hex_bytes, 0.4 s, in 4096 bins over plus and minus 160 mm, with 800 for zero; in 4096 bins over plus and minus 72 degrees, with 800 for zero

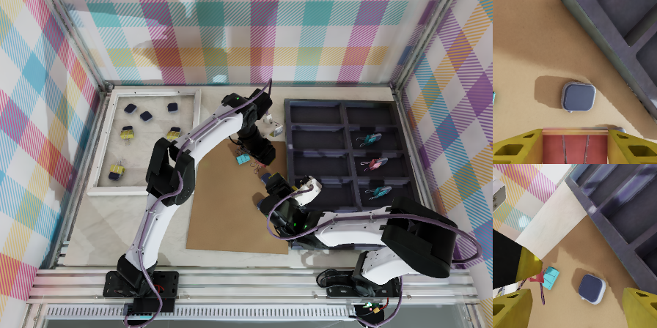R 109 845 432, 1 38 93, 68 67 -28, 61. L 44 858 526, 34 94 -7, 67 -30 -67, 42. Camera 960, -1 86 51, 100 1 0

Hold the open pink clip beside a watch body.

7C37C192F8227F38055578B288A80C6FE855619AEC
